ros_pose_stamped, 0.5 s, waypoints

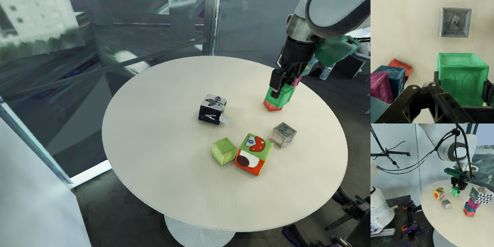R 562 -62 164, 1 0 -100, -5 100 0, 50. Camera 319 455 523, 58 -39 -71, -56 -83 0
pose: {position: {x: 0.5619, y: -0.0625, z: 0.1645}, orientation: {x: -0.026, y: 1.000, z: 0.000, w: 0.005}}
gripper: {position: 0.0498}

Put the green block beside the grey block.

pose: {position: {x: 0.5677, y: -0.0556, z: 0.0586}, orientation: {x: -0.009, y: 1.000, z: -0.001, w: -0.001}}
gripper: {position: 0.0098}
